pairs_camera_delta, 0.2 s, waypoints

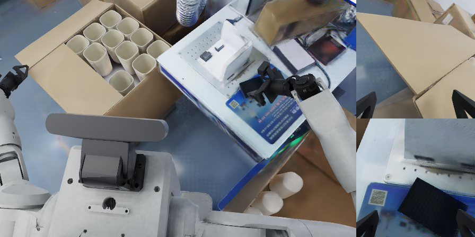R 302 -125 965, -49 -15 86, 63 -74 24, 89. L -768 -231 1236, 14 -67 73, 77 -39 -51, 89. Camera 950, -4 -38 -93

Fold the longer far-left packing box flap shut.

R: position x=+0 y=+0 z=+0 grip=+1 | L: position x=-4 y=-5 z=+5 rotation rx=-0.3 ry=+2.0 rz=-1.4 grip=+1
